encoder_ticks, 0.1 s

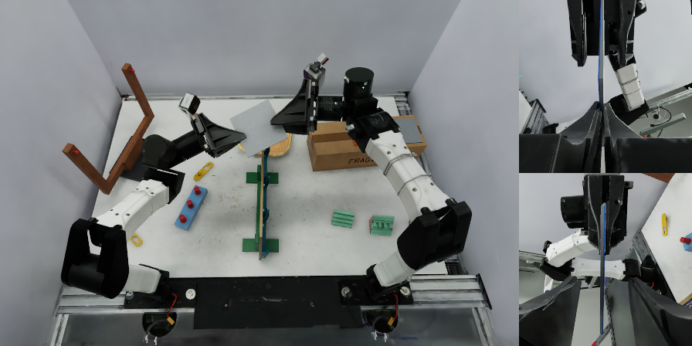R joints 17 91 88 -11 -64 59, 316 -32 383, 14 99 -10, 32 -14 -94, 42. L joints -16 81 48 58 50 -95, 296 59 363, 34 -90 26, -33 15 93, 3. Camera -161 5 959, 51 1 -86, -1 -100 -2
2242,3079,3046,1926,1320,2718,42,1862,2967,2592,2705,2614,965,3

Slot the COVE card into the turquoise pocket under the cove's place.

2243,3080,3047,1952,1343,2736,42,1862,2967,2592,2705,2615,965,0
